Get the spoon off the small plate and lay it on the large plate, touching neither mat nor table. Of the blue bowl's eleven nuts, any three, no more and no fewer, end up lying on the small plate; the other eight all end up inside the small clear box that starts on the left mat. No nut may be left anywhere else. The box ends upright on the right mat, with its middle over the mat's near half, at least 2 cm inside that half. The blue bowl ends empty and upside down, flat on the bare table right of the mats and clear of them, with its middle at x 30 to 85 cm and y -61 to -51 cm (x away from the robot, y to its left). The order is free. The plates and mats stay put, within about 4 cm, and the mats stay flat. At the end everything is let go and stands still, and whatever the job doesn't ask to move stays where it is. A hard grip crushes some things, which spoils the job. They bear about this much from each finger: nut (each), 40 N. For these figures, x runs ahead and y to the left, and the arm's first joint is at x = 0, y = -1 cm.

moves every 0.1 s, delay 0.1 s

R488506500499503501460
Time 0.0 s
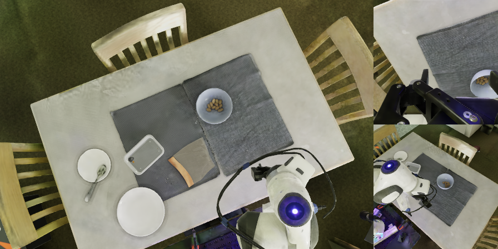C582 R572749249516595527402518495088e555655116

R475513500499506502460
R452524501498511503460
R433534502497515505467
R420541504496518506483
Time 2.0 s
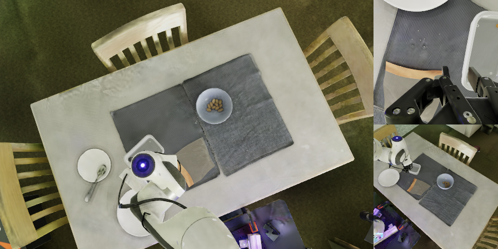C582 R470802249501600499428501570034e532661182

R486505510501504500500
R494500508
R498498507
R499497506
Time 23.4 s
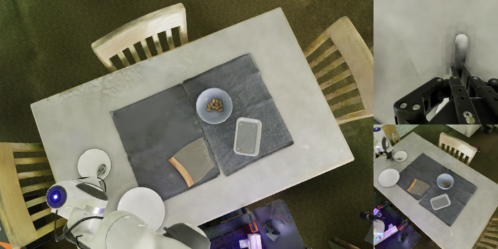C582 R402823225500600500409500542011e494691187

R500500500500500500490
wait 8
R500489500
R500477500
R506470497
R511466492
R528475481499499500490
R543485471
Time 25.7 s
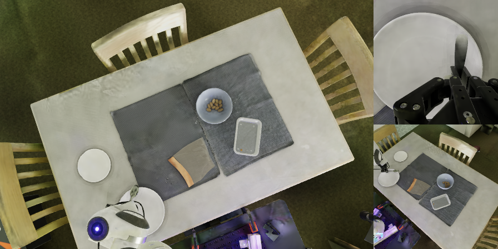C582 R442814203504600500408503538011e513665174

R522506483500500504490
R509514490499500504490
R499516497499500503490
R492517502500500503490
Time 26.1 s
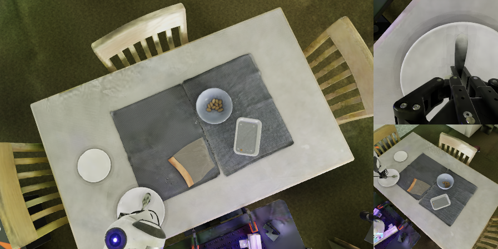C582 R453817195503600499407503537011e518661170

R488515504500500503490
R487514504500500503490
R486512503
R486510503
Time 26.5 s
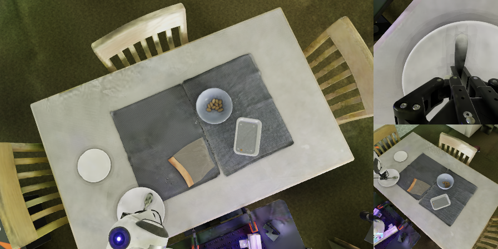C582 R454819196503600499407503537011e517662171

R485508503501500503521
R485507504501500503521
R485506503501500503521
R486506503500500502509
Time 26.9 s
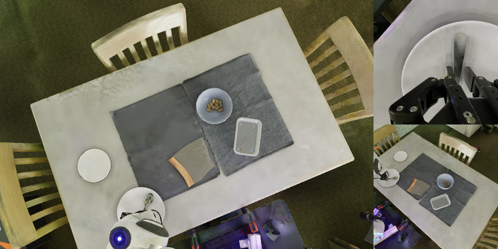C582 R454819196502600499407502537027e516662172

R486506503
R487506503
R489506503
R492504503
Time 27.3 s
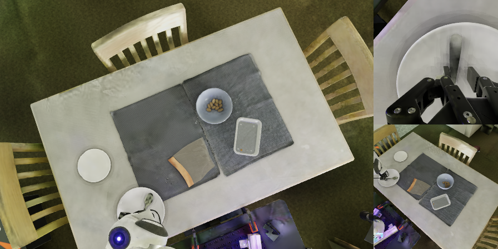C582 R452820196501600500407501537032e515663172

R496502502
hold
R501498500
R502485500
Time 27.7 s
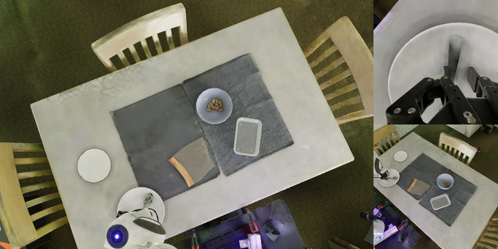C582 R450822197500600499407501537032e513665173

R503473500
R508466508
R516461515499500501500
R531464533
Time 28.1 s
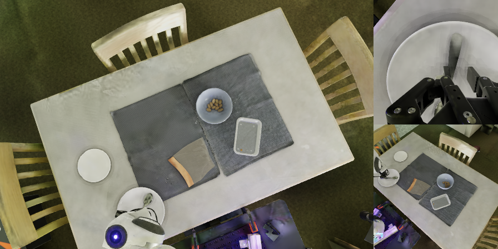C582 R449819198500600500407500538032e515663173

R544470547498498501500
R557476558
R561480562498498501500
R561481563497498501500
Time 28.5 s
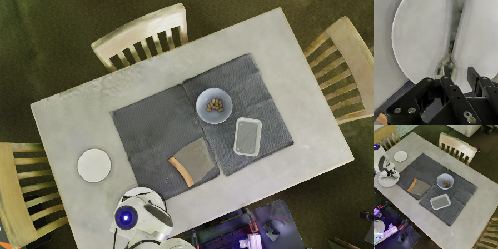C582 R460811218498600500407498537032e524660174

R560480563497498501500
R557479563497498501500
R553478565497498502500
R550478565497498502500
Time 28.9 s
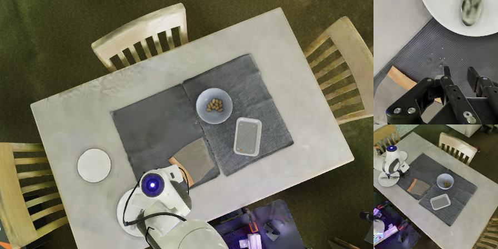C582 R476809237497600499407498536032e530659178

R548480565496498503500
R547482566496497503500
R545486567495497504500
R543489569495497504500
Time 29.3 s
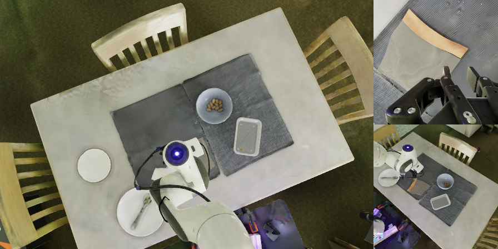C582 R493803258497600499406497535032e536660182

R541492570495498504500
R540493571495498505500
R538493572495498505500
R536493570495497506500
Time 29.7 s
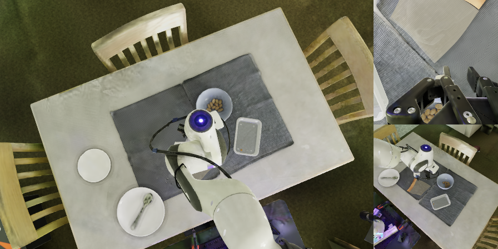C582 R510799280496600497406498534032e540664190

R534493568495497506500
R526495558496497506500
R520497549496498506500
R509506534496498506500
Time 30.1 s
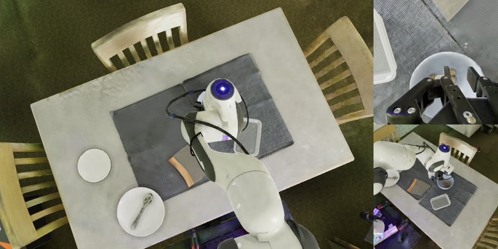C582 R525797301496600495406498533032e544672201

R501514522496497506500
R495512511497497506500
R492507504497498506500
R491500501498498506500
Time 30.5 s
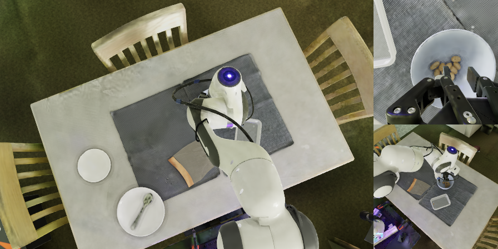C582 R527802307495600493405498532032e545678207

R492495499498498506500
R492493499498498506500
R492494498498498506500
R494495498499499504500
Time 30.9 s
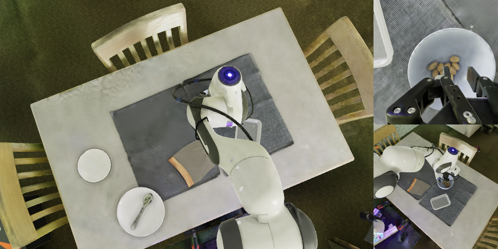C582 R526801307494600493405496532032e545679207

R496496498499499503500
R497498498
R498499498
R499499498
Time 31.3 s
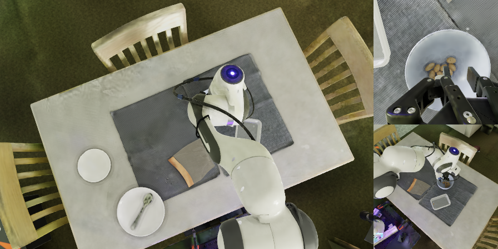C582 R525801307491599492405494531032e546679207

hold
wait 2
R500510499
R499520499
R498533499
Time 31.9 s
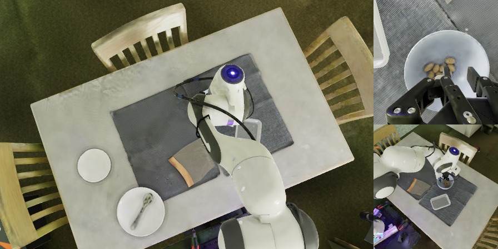C582 R525801307490599492405493531032e546679208

R497543500
R497544503
R496540504
R496533504
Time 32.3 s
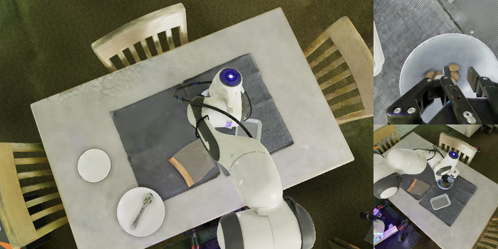C582 R525810306490599490405493531032e546683210

R496528505
R497523506
R497520508
R498517507
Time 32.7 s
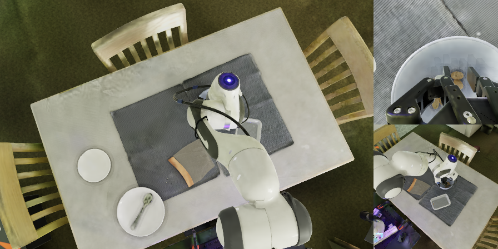C582 R524818305490599490405493531032e546686213

R497515507
R497512507
R497509507
R498507507
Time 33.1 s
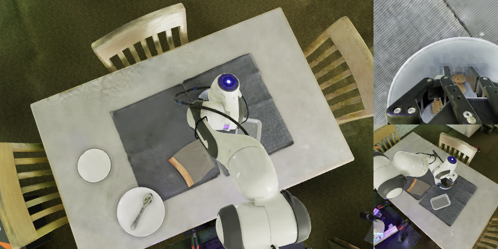C582 R524820305489599490405493531032e546688214

R498506507
R499506506
R500505504
R502503503
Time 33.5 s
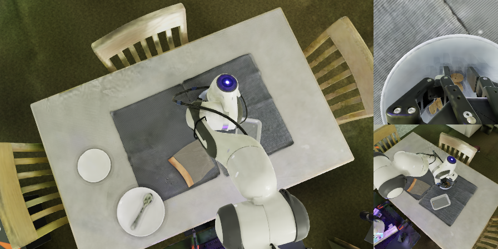C582 R523822306489599491405492531032e545689214

R503502502
R503501500
R502501499
hold
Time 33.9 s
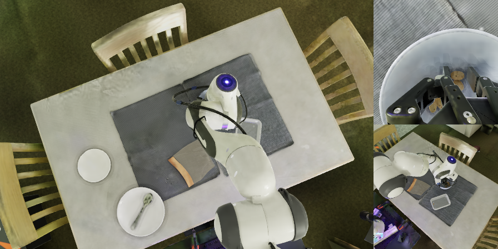C582 R523822307490599492405493531032e545689215

hold
hold
R500501499500501500469
R500501499500501500469
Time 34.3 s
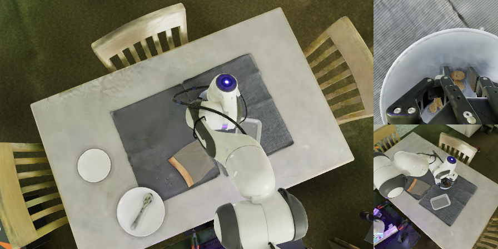C582 R523822307490599492405493531030e545689215

R500500499500501500471
R500500499500501500482
R500500499500501500482
R500500499500501500482
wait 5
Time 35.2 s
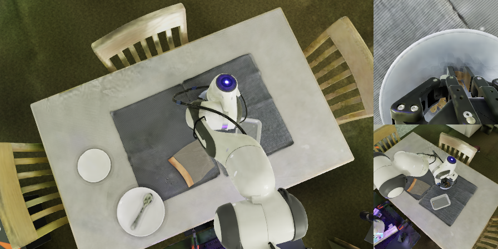C582 R523822307490599492405493531019e545689215

hold
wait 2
R502486500
R503473501
R501451500500502499490
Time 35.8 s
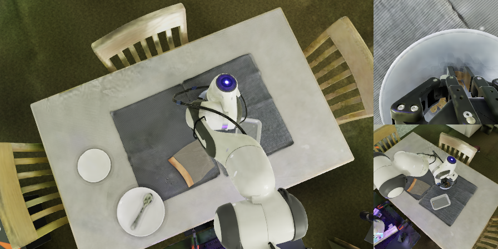C582 R523822307490599492405493532019e545689214

R499431499500504499490
R486427490499506498490
R475431481499507498490
R455452468499507497490
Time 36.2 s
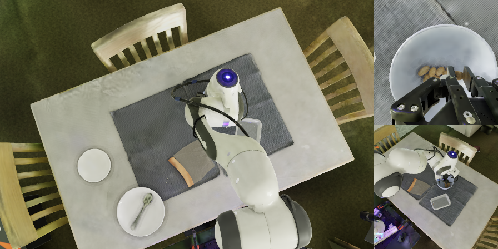C582 R520805309490599495407493537019e543682209

R440472458499507497490
R430489451499507497490
R426498450500507497490
R427502452501506497490
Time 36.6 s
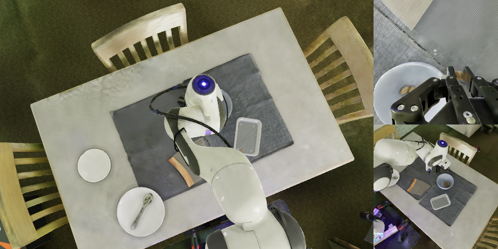C582 R499801298491599494411495545019e536676203

R429502454501506497490
R430500456501506496490
R430499458502506496490
R429499459502506496490
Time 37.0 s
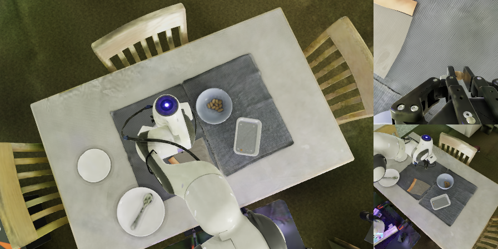C582 R477805286493600495414496551019e527675199

R428500461502506497490
R428503462502506497490
R427506465502506497490
R425508468502506497490
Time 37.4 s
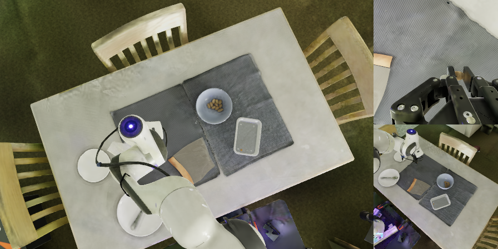C582 R453806271494600496418498557019e517676195

R422510471502507497490
R420510474502507496490
R420511475502506496490
R421510475502506495490
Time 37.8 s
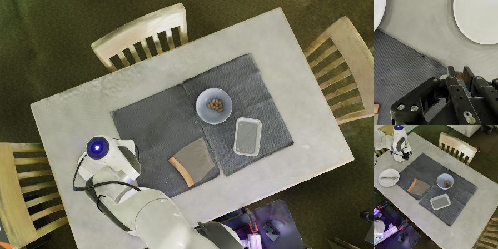C582 R426809256495600497424498564019e505682191

R422510476502506495490
R431509481502505496490
R439508485502505496490
R456514494502504496490
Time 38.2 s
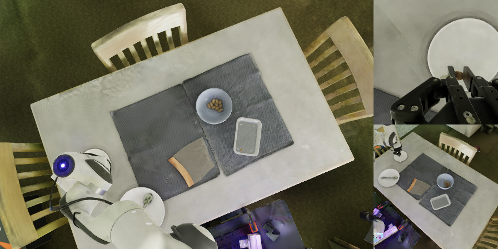C582 R404813245497600498428499569019e494691188

R470520501502504496490
R484522508502502497490
R493521511501501497490
R497513512
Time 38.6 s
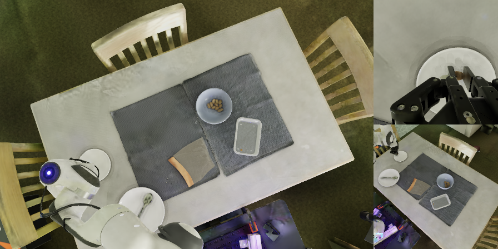C582 R397819242499600498430500571019e489699187

R497505511
R496499509
R497497508
R497496507
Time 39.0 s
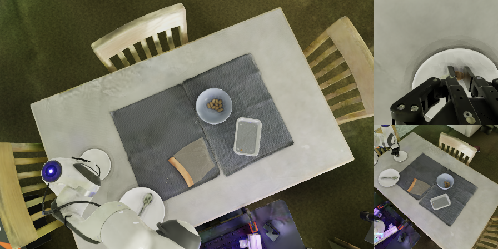C582 R397823243499600498430500572019e488703188

R498496507
R498496507
R498496507
R498496507
R499497506
R499498504
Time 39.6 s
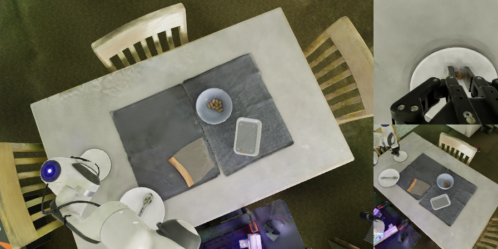C582 R397822244500600499430500572019e488703188

R500500503
hold
hold
hold
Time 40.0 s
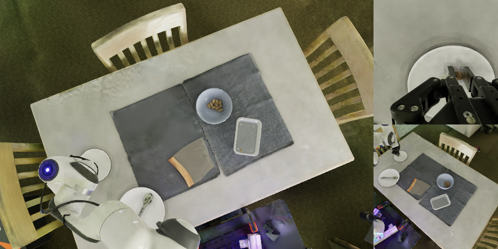C582 R396822246501600500430501572019e487704188

hold
R500499498
R500499498
R500499498
R500499498
R500499498
R500499498
R500499498
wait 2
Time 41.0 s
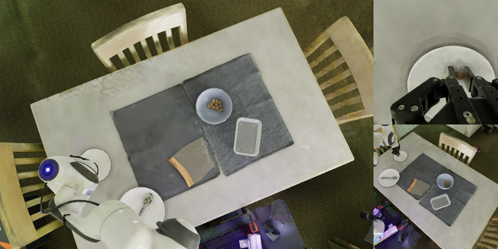C582 R396822245501600499430501571019e487704188

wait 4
R501499500500500500515
R501499500500500500515
R501499500500500500515
R501499500500500500506
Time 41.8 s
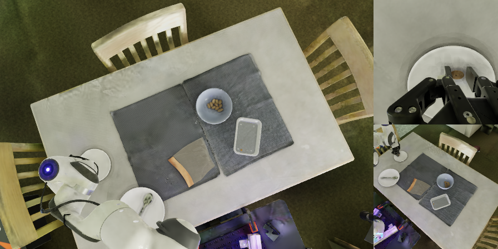C582 R396822245501600499430501572031e487704188

hold
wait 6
R502488499
R503477500500501500500
R513472505500502501500
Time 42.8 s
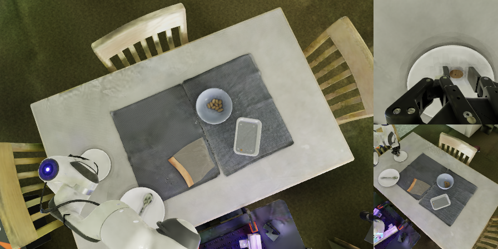C582 R396821246500600500430500572034e488703188

R524472509499504501500
R545478518499506502500
R561484526498507503500
R573489532498507504495
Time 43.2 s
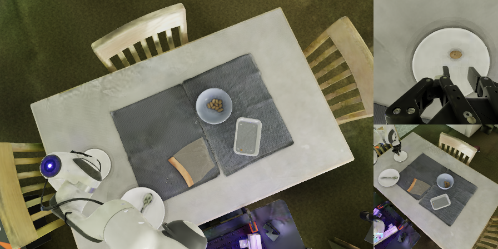C582 R403813250500600500433500574034e492696189

R579490534498507505495
R580489533498507506500
R578488532498508506500
R577487532498508506500
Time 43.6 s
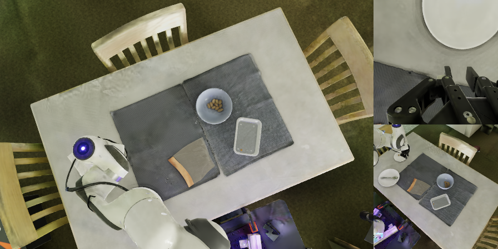C582 R427811263497600500439499579029e504685192

R575486533498508507500
R575486535499508507500
R575486537499508507500
R574487538499508506500
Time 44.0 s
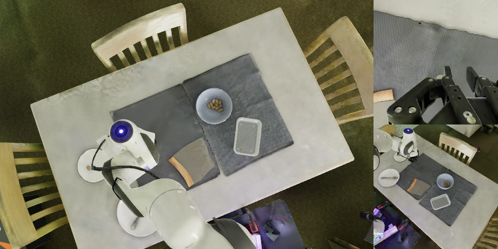C582 R452807273494600498446498584029e515677195

R573487539500508506500
R572487541500508507500
R572488541500508507500
R573487542500508506500
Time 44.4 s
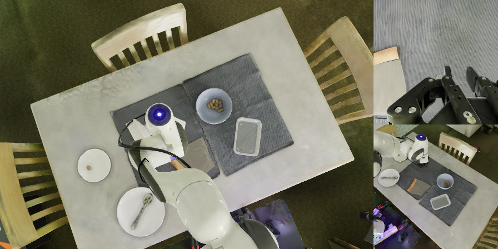C582 R476804284490599498453497588029e526674197

R573487542500508506500
R573487542500508506500
R571486543499508506500
R567486544499507506500
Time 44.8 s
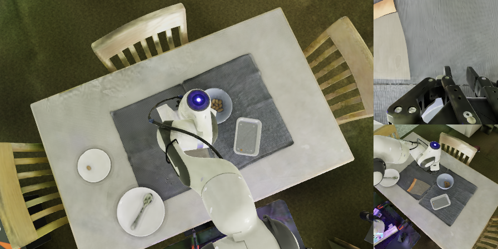C582 R500801295486599499461495592029e535672199

R563486545499507506500
R551491542500506506500
R541497539500505506500
R524511533500504505500
